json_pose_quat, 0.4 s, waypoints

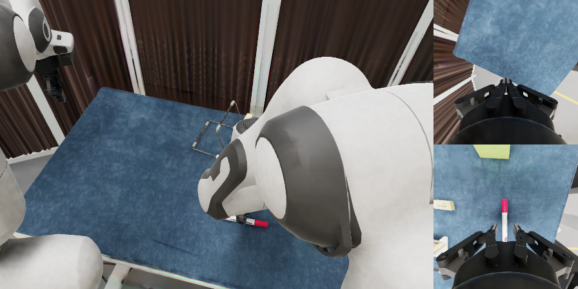R 373 -34 56, 0 0 -100, -100 -7 0, 38. L 513 560 204, 0 1 -100, -88 -48 -1, 1. Camera -99 -95 872, 63 18 -75, 28 -96 0
{"right": {"position": [0.373, -0.034, 0.056], "rotation": [0.002, 0.731, -0.682, -0.001], "gripper": 0.038}, "left": {"position": [0.513, 0.560, 0.204], "rotation": [0.003, -0.860, 0.511, 0.001], "gripper": 0.001}}

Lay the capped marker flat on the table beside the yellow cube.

{"right": {"position": [0.375, -0.034, 0.024], "rotation": [0.000, 0.732, -0.681, 0.000]}, "left": {"rotation": [0.003, -0.860, 0.510, 0.001], "gripper": 0.000}}
